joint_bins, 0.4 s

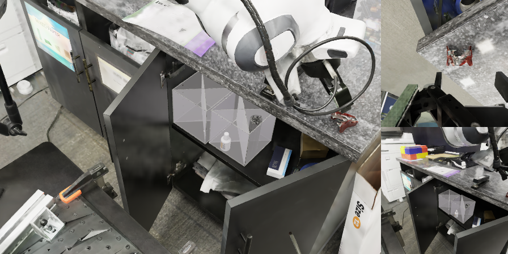R joints 25 50 -36 -96 30 165 10, 777 -129 468, 42 -27 -87, 53 85 0, 73. Camera 122 -360 1052, 48 48 -73, 71 -70 0

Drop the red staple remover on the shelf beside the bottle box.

114 145 137 146 132 131 125 208
